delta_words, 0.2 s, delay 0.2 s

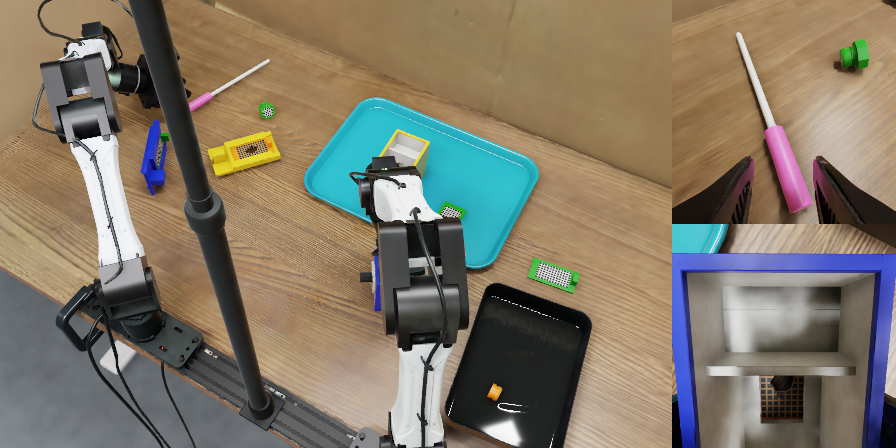R 123 997 576, 27 96 0, 2 -1 -100, 89. L -332 1002 1031, 76 55 34, 41 -1 -91, 35. Camera 1067, -1 83 56, 100 1 0

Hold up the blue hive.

R right 3 down 11 away 1 tipaway 0 open 1 L down 3 tipaway 0 open 1
